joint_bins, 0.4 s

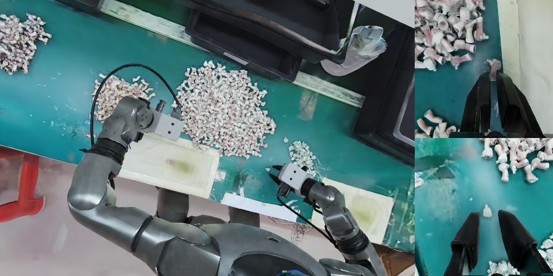R joints -7 -59 26 -40 9 47 43, 165 -111 27, 14 52 -84, 97 -26 0, 20. L joints -15 69 -24 10 -1 -9 -68, 197 229 15, -3 -40 -92, -100 10 -1, 7. Camera 162 241 735, 6 -20 -98, 27 -94 20

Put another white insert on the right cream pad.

126 133 135 137 123 122 126 64 130 135 132 119 122 134 125 1
